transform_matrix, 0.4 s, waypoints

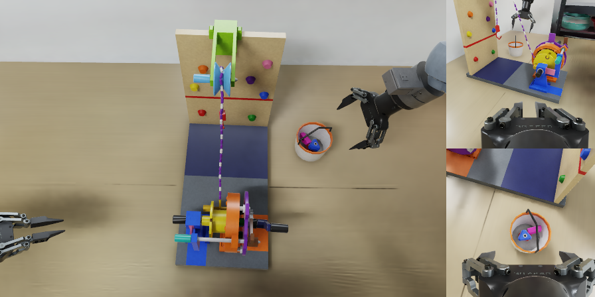R 595 -289 125, 6 41 -91, 97 18 14, 103. L 343 331 178, 30 -84 -46, -94 -35 3, 21. Camera 152 1 913, 45 0 -90, 0 -100 0
right matrix: -0.227 0.972 0.058 0.595 0.893 0.185 0.410 -0.289 0.388 0.145 -0.910 0.125; gripper: 0.103
left matrix: 0.180 -0.938 0.296 0.343 -0.422 -0.346 -0.838 0.331 0.889 0.026 -0.458 0.178; gripper: 0.021

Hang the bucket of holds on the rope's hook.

right matrix: 0.054 0.998 0.029 0.605 0.863 -0.061 0.501 -0.256 0.502 -0.002 -0.865 0.091
left matrix: 0.180 -0.939 0.294 0.343 -0.424 -0.344 -0.838 0.331 0.888 0.026 -0.460 0.178; gripper: 0.020
